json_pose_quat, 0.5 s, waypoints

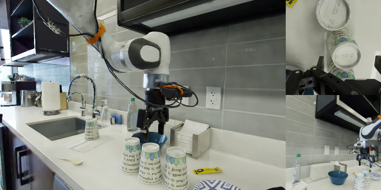R 517 -88 147, -3 1 -100, -100 -2 2, 84. Camera 83 -418 341, 75 66 -9, 66 -75 1
{"arm": {"position": [0.517, -0.088, 0.147], "rotation": [0.006, 0.715, -0.699, -0.012], "gripper": 0.084}}

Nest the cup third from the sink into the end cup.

{"arm": {"position": [0.514, -0.077, 0.109], "rotation": [-0.003, 0.710, -0.705, -0.001]}}
